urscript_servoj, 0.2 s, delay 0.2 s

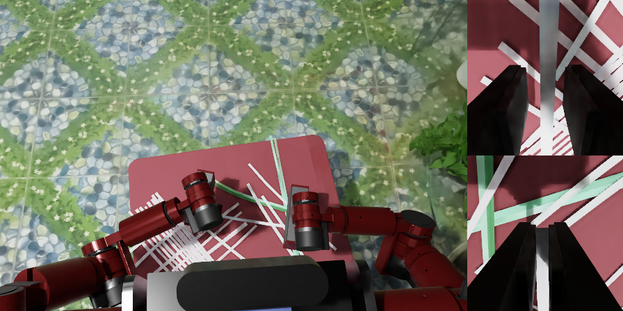R joints 136 -93 11 94 46 -103 9, 260 -149 88, 0 -1 -100, -98 21 0, 7. L joints -107 -110 159 -81 -9 106 33, 319 94 81, 0 0 -100, -97 26 0, 22. Camera 13 19 1246, 38 -2 -93, -6 -100 -1
servoj([2.3810, -1.6200, 0.1922, 1.6417, 0.8072, -1.7969, 0.1648]) # right
rq_move(232) # right
servoj([-1.8650, -1.9264, 2.7734, -1.4201, -0.1536, 1.8529, 0.5691]) # left
rq_move(184) # left

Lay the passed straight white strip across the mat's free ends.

servoj([2.3853, -1.6228, 0.1957, 1.6417, 0.8102, -1.7992, 0.1663]) # right
rq_move(255) # right
rq_move(201) # left
